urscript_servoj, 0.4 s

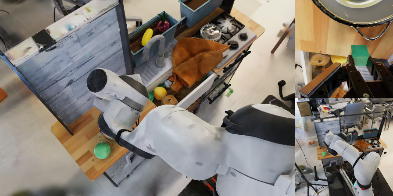R joints 40 81 -39 -66 21 133 91, 719 100 62, 7 -40 -91, 98 21 -1, 29. Camera 345 360 944, 34 -30 -89, -67 -74 0
servoj([0.6973, 1.4151, -0.6859, -1.1522, 0.3738, 2.3189, 1.5933])
rq_move(172)

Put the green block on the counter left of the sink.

servoj([0.6527, 1.4841, -0.6765, -1.0444, 0.3835, 2.2972, 1.6279])
rq_move(254)
